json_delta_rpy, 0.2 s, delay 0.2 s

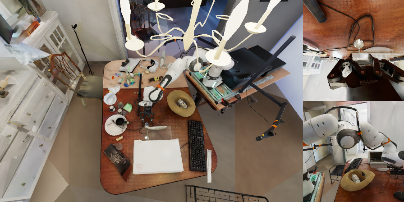R 817 114 65, 37 63 -68, -88 48 -3, 65. Camera 991 578 1195, -24 -49 -84, -90 43 0

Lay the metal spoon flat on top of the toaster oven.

{"arm": {"rotation": {"roll": -0.1, "pitch": 0.3, "yaw": -0.1}, "grip": 0.72}}
